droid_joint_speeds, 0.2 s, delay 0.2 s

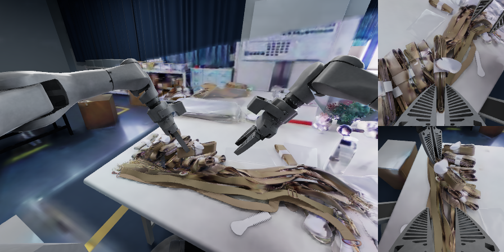R joints -27 -69 -45 -112 29 -57 71, 275 -180 243, 18 52 -84, 94 -33 -1, 58. L joints -3 36 85 -77 -45 57 -61, 328 37 199, -1 -49 -87, -92 -33 20, 15. Base. Camera -239 24 608, 89 0 -46, -1 -100 -1

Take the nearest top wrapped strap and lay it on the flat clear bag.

[0.46, -0.04, -0.65, 0.00, 0.31, 0.18, -0.20, 0.52, -0.04, 0.08, 0.06, -0.18, 0.13, -0.24, -0.09, 1.00, 0.000, 0.000, 0.00]
